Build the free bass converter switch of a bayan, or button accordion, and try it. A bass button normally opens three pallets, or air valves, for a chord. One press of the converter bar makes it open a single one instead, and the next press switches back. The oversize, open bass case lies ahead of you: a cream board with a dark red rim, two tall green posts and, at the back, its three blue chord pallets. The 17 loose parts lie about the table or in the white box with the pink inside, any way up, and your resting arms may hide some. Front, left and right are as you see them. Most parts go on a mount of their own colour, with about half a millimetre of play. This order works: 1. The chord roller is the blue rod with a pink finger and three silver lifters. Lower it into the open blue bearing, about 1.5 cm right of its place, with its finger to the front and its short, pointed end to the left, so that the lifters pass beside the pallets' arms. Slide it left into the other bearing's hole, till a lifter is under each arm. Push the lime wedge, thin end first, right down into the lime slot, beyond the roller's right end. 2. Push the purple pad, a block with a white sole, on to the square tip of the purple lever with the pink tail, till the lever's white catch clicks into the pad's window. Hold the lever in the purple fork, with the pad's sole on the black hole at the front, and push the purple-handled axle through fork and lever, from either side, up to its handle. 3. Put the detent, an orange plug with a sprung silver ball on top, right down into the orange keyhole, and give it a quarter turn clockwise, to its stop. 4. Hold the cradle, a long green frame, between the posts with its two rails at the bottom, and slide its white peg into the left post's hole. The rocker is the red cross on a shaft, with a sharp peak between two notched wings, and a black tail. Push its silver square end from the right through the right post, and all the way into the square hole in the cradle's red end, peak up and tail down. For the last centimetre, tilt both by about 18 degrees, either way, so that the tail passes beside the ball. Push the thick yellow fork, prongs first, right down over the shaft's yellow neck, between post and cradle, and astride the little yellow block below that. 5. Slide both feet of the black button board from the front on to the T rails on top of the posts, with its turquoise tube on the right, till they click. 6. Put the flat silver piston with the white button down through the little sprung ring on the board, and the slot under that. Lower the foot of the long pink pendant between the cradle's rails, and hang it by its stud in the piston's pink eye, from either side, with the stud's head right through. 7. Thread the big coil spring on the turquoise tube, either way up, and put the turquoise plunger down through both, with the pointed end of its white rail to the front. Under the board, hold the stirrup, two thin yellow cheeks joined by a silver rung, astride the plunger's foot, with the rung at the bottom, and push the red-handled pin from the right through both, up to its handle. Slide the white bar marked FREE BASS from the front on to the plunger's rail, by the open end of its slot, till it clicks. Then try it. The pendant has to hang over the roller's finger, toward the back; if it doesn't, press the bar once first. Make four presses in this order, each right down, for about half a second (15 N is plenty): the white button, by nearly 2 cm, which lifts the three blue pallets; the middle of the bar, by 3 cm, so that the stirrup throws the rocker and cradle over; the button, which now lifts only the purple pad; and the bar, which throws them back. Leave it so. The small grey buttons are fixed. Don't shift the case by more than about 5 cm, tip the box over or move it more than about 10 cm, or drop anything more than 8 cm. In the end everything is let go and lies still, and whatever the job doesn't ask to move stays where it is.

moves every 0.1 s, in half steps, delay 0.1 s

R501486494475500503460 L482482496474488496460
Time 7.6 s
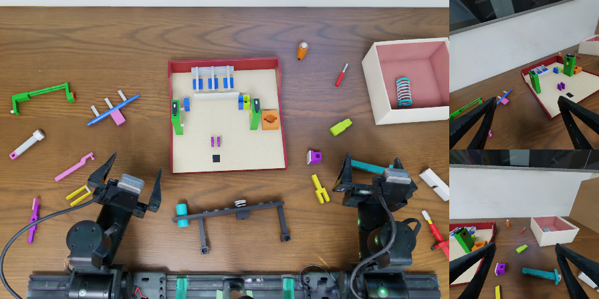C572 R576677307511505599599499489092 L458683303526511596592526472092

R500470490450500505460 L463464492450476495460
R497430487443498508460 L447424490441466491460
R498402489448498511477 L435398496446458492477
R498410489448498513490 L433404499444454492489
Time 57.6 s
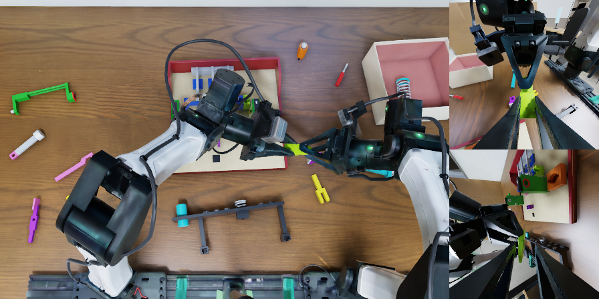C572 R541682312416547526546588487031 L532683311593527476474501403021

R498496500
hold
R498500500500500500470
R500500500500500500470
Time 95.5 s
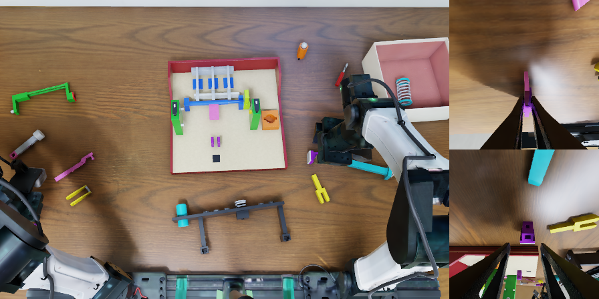C572 R554713319477597504496503400047 L391718281498599484600501492014

R491524496
R493520496
R493518494
R493520494
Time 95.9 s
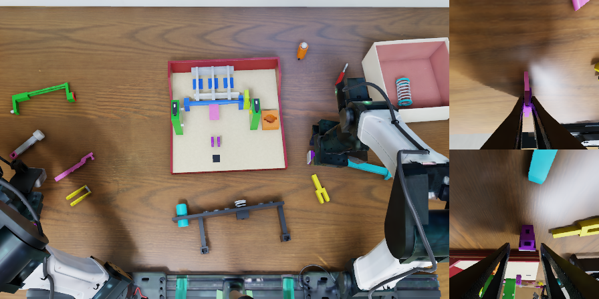C572 R553716319476597504496503400047 L391718281498599484600501492014

R491522494
R493518494
R495512495
R495506495
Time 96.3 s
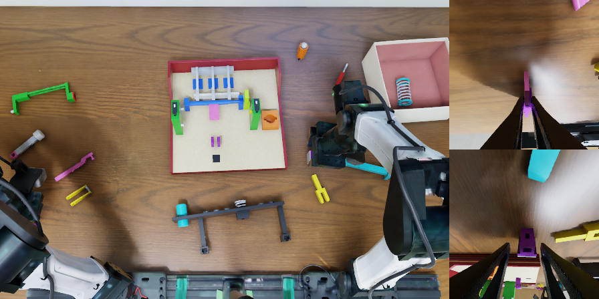C572 R552718319477597503496503400047 L391718281498599484600501492014

R495506495
R497506495
R497504497
hold
hold
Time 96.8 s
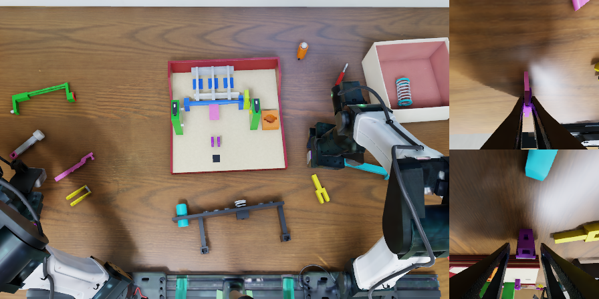C572 R552719319477597503496502400047 L391718281498599484600501492014

R500500500500498500460
R500500500500498500460
R500500500500498500476
R500500500500498500476
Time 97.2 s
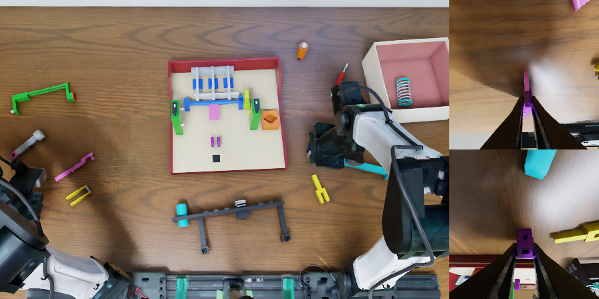C572 R552719319477597502497502400025 L391718281498599484600501492014

R500500500500500500476
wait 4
R500476500 L500476500
R500454500 L500454500
R495424503510484502490 L513426513506492501490
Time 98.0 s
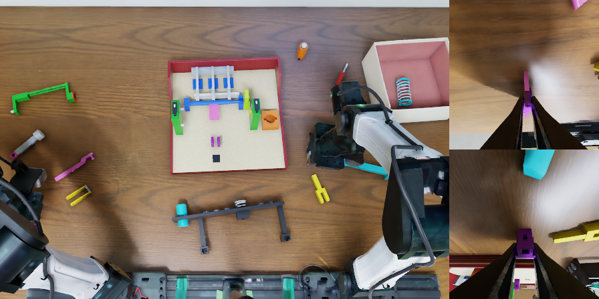C572 R552719317477597500497499400025 L392718280500598482600499492014

R487396520528470504490 L515404536514482509490
R476384523545448508490 L544398553522462511490
R470386516555430510490 L576404564527446508490
R466400507557418509490 L605414570529428500490
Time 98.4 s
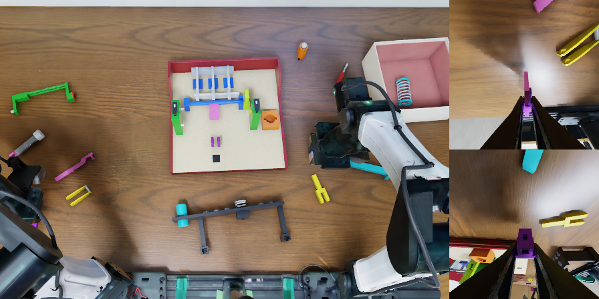C572 R551708315476597503511506401025 L399706281501598483600499500014

R461410500557412509490 L617422575528414494490
R459426493556410506490 L626432579524404485490
R457438489554408504490 L629438584519398480490
R454444494557408502490 L630438586512394474490
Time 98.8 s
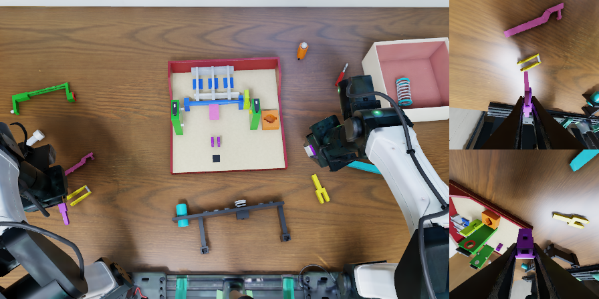C572 R547697316470594518548531418025 L418697291508599493594495535014

R453446500561408503490 L632436587507392469490
R453450500561410501490 L638438580498392465490
R451450499562410499490 L644438573490394461490
R449450499564412498490 L638440559482402461490
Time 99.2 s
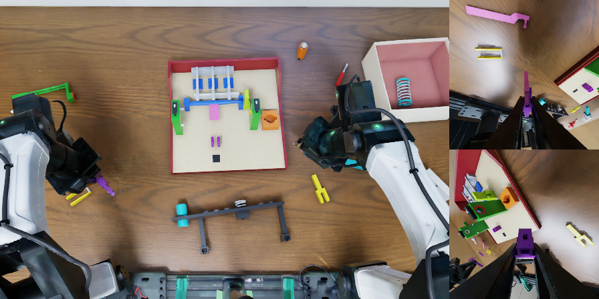C572 R542693317460588528576548457025 L438690304522597500567485573014

R449450499566412496490 L633444546474408459490
R449452497567414494490 L616452532471422465490
R450452495567414494490 L603454523472434469490
R450450493569416493490 L586458517475446474490
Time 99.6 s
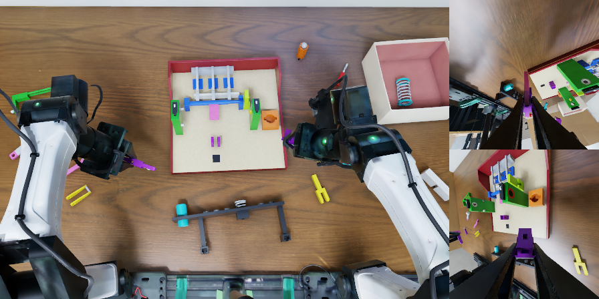C572 R536689319450580535586551506025 L455685311537593501531487594014

R450450493572418491490 L575460513479456477490
R449448491574418492490 L566464508480464479490
R449450489574420490490 L562464508482468482490
R450450485576422490490 L548470506487478487490
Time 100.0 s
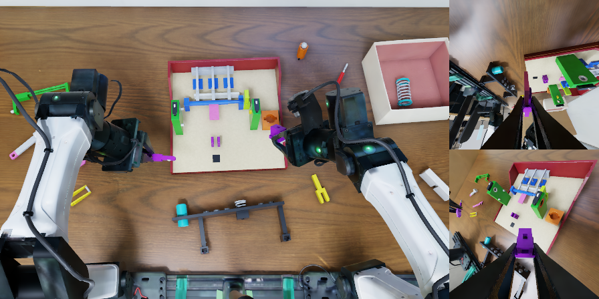C572 R529684321440570539577536553025 L464682313545589499510496599014

R451450483576424490490 L531474507492486490490
R451450481578426489490 L521476507498492491490
R451450481580426489490 L519478506499496494490
R451452479581428487490 L517478506501498494490
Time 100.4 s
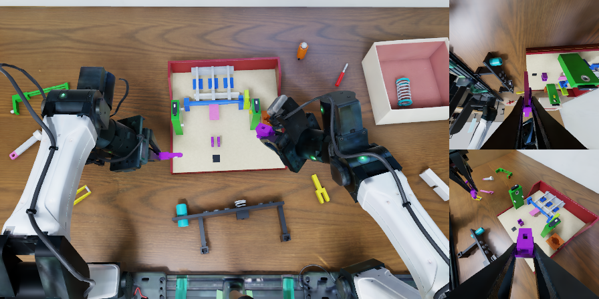C572 R522679321431560540553505585025 L466681314548588498503501600014

R449454479583430488490 L517478506501500494490
R450456477585432488490 L514482503503500495490
R452458475585434488490 L510490502
R452462475587436488490 L506494501
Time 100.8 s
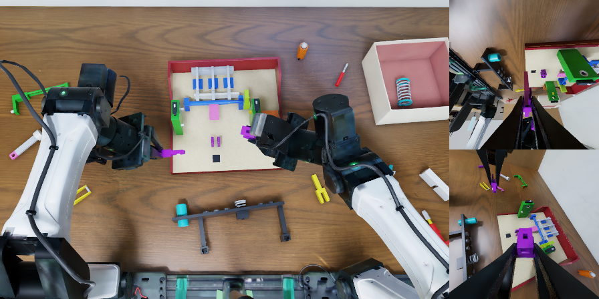C572 R514675321422550538523466591025 L468679314549587498502501600014

R450464475589438489490 L502494500
R448476474587440486490 L500496500
R446488476585444486490
R443504479585446486490
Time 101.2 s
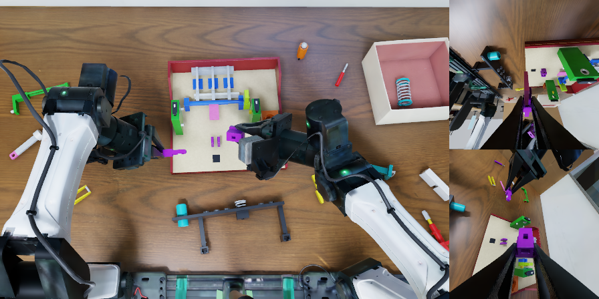C572 R505670320415538535496428569025 L468679314550587498502501600014

R441514479587448488490
R442522475587452488490
R443526469587454488490
R449522472563466491490
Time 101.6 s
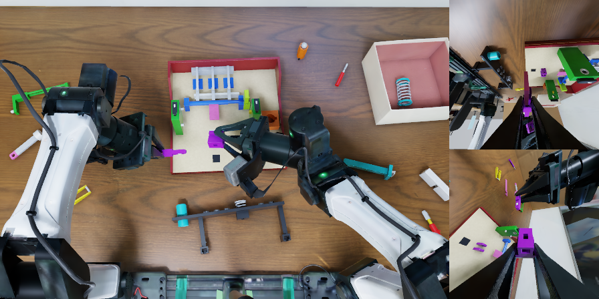C572 R495672318409528529480406527025 L468679314550587499502501600014

R453516479541476493490
R466504486521486497490
R477496495513492499490
R487484501510496502490
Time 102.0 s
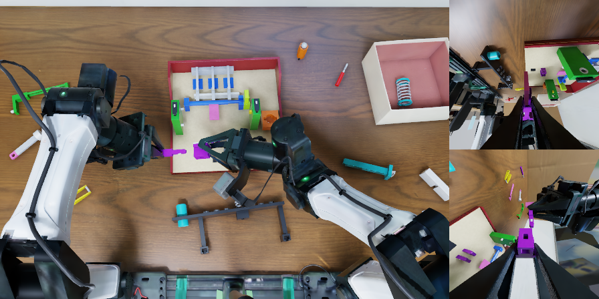C572 R488677315406527523474404505025 L468678314550587499502500600014

R491480504510498502490
R493476505509498504490
R495476505507498504490
R495476505507498504490
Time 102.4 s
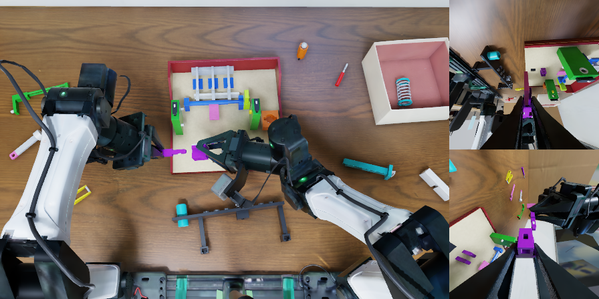C572 R487677314406527523473404504025 L468678314550587499502500600014

R495478505507498504490
R495478505507498504490
R495478505505500503490
R495482503
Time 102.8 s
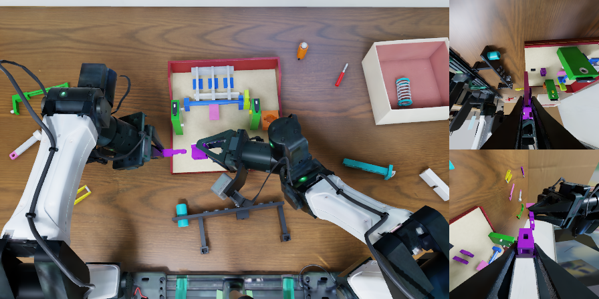C572 R487676315406526523474404503025 L468678314550587499502500600014

R498488500
R500492500
R500492500
R500492500
R500494498
R500494498
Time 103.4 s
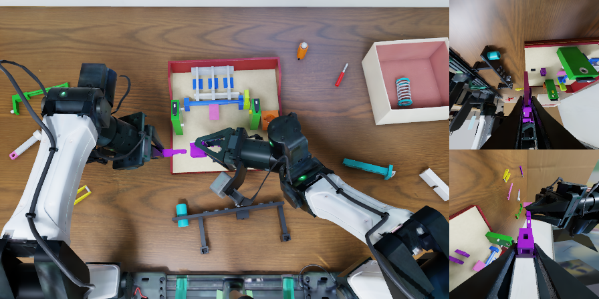C572 R486675315406525523474403502025 L468678314550587499502500600014

R502496498
hold
hold
hold
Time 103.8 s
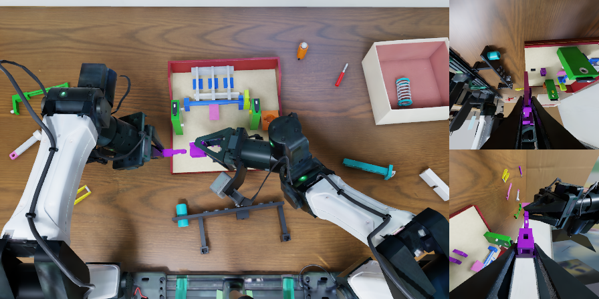C572 R486674315406525523475403501025 L468679314550587499502500600014

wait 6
R497502503
R492500507500500502490
R489502506
R487502505
R485506505
R485508505
R486508507
